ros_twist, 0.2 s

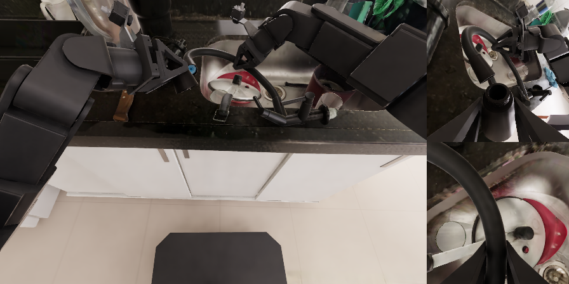R 693 -51 181, 21 53 -82, 85 -52 -12, 20. L 537 97 287, 54 -69 -49, -26 -69 68, 39. Base. Camera 218 27 546, 50 -1 -86, -1 -100 0

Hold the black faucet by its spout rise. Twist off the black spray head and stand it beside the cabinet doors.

right_twist: {linear: {x: -0.003, y: 0.008, z: -0.012}, angular: {x: -0.09, y: 0.01, z: 0.02}}
right_gripper: {position: 0.000}
left_twist: {linear: {x: -0.008, y: 0.032, z: -0.020}, angular: {x: 0.48, y: -0.49, z: 0.22}}
left_gripper: {position: 0.000}
cmd_vel: {linear: {x: 0.000, y: 0.000}, angular: {z: 0.00}}
